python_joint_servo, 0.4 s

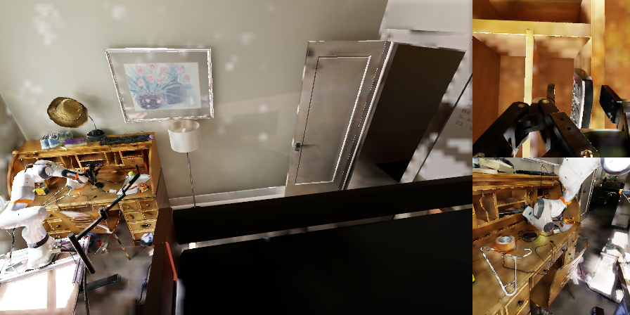R joints -3 52 -14 -89 -147 129 81, 815 -289 184, 80 -60 2, 2 -1 -100, 48. Camera -1436 -919 1466, 79 -31 -53, -37 -93 0
arm.servo_j([-0.047, 0.914, -0.244, -1.556, -2.571, 2.259, 1.406])
arm.gripper.move(0.048)

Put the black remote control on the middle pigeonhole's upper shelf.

arm.servo_j([-0.060, 0.977, -0.258, -1.448, -2.569, 2.326, 1.396])
